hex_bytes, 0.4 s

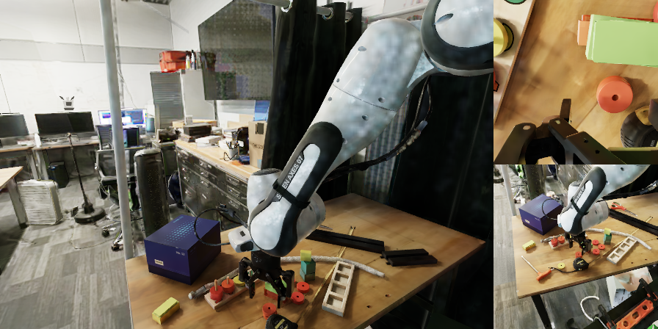R 33 508 542, 0 100 -2, 89 0 -46, 69. Camera 551, -1 26 97, 100 3 0

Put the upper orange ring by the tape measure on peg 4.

7F68268858008008002BC
